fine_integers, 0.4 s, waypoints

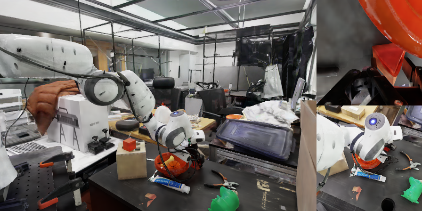R 806 -19 16, 41 -1 -91, 3 100 0, 46. Camera 153 -585 525, 56 80 -21, 82 -58 -2
80550,-1854,1610,367,27189,-64,4561

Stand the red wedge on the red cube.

80618,-1702,1278,279,27270,-112,543
